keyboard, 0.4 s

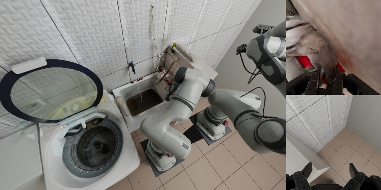R 663 559 634, 17 87 46, 95 -1 -32, 88. L 324 1065 760, 4 77 64, 98 9 -18, 32. Camera 1059, 0 86 51, 100 0 0

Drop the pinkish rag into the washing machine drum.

L> a2 r28 s10 k3 q1 l1 x32
